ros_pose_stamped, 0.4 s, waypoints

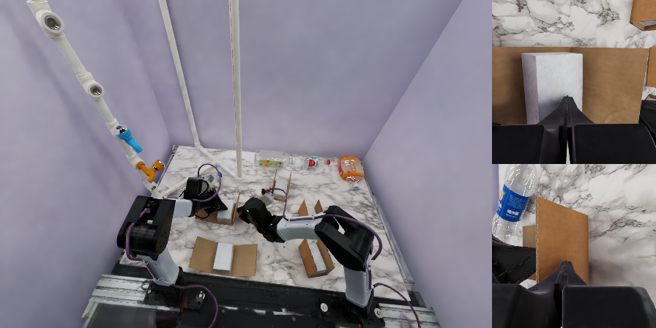R 329 106 70, 78 42 -47, -4 -71 -70, 0. L 346 178 50, 55 -57 -61, -2 -74 67, 0. Camera -130 58 851, 68 4 -73, 7 -100 2
right_pose: {position: {x: 0.3294, y: 0.1062, z: 0.0705}, orientation: {x: -0.838, y: 0.181, z: -0.393, w: 0.333}}
right_gripper: {position: 0.0000}
left_pose: {position: {x: 0.3462, y: 0.1783, z: 0.0497}, orientation: {x: 0.893, y: 0.091, z: 0.271, w: 0.347}}
left_gripper: {position: 0.0000}

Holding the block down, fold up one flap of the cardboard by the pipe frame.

right_pose: {position: {x: 0.3316, y: 0.1188, z: 0.0735}, orientation: {x: -0.839, y: 0.183, z: -0.391, w: 0.331}}
left_pose: {position: {x: 0.3328, y: 0.1834, z: 0.0282}, orientation: {x: 0.909, y: 0.102, z: 0.242, w: 0.325}}
